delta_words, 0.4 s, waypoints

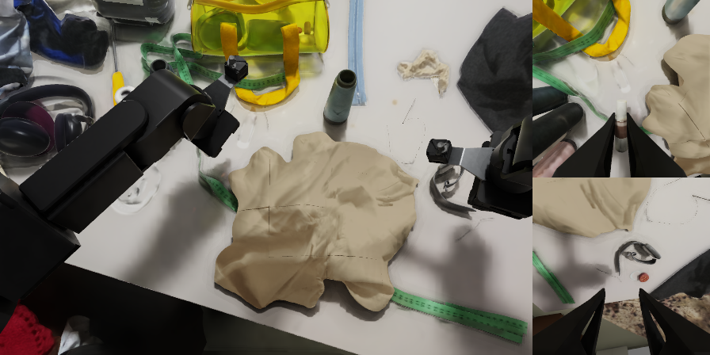R 319 529 182, 14 99 6, 36 -11 93, 49. L -85 552 292, 21 95 24, 77 -1 -64, 16. Camera 632, -1 93 36, 100 1 0

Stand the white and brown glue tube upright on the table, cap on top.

R down 1 near 1 tipaway 0 open 2 L left 70 down 14 near 57 cw 14 tipleft 1 close 8
